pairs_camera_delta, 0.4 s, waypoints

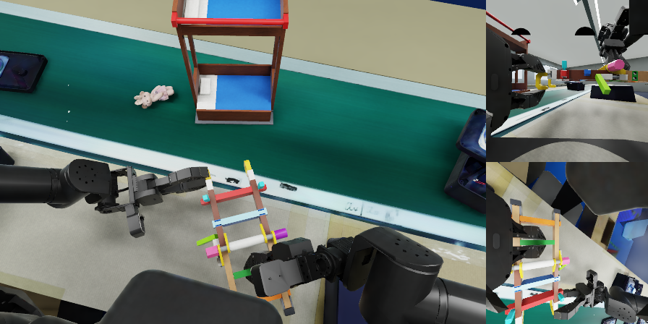R 22 238 714, -51 37 77, -25 -93 29, 14. L -94 36 827, 97 -24 8, 2 38 93, 47. Camera 881, 0 -39 -92

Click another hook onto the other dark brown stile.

R: position x=+0 y=+0 z=+0 rotation rx=+0.0 ry=-0.1 rz=+0.0 grip=-14 | L: position x=+0 y=-1 z=+0 rotation rx=+0.2 ry=+0.0 rz=+0.0 grip=+24
